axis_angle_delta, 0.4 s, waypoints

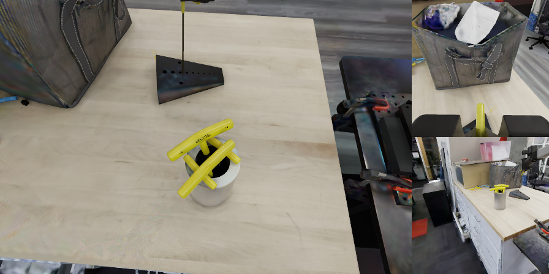R 553 -192 268, 85 -34 -41, -38 -93 -1, 10. Camera 483 277 574, 3 -46 -89, -100 -7 1

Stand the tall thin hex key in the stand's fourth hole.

position: -0.4 -1.3 -0.7; rotation: 0.08 0.24 -0.97 1.4; gripper: 0.0
